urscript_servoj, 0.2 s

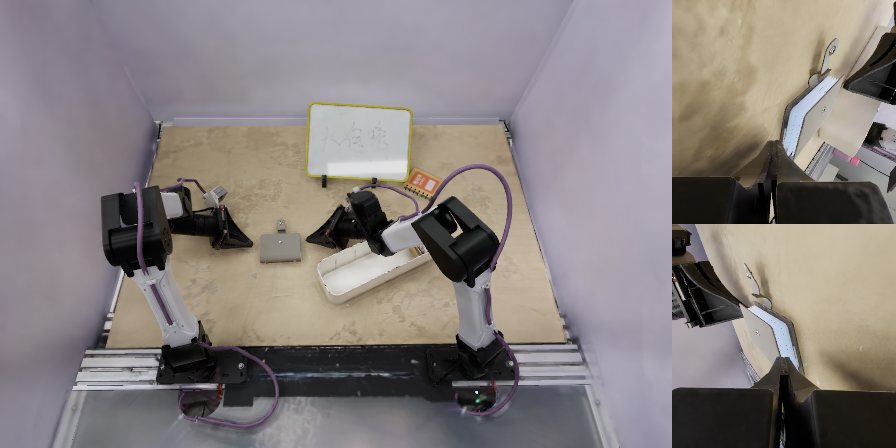R joints 36 119 55 30 -27 74, 323 64 32, 32 80 -51, -22 -46 -86, 0. L joints 14 118 62 -35 56 1, 320 238 17, 18 -81 -55, 14 -54 83, 0. Camera -159 13 957, 49 -1 -87, -1 -100 1
servoj([0.6295, 2.0785, 0.9636, 0.5208, -0.4681, 1.2950]) # right
rq_move(255) # right
servoj([0.2417, 2.0644, 1.0885, -0.6055, 0.9832, 0.0165]) # left
rq_move(255) # left

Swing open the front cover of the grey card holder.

servoj([0.6296, 2.0809, 0.9704, 0.5321, -0.4665, 1.3001]) # right
servoj([0.2530, 2.0997, 1.0915, -0.6204, 1.0726, 0.0638]) # left
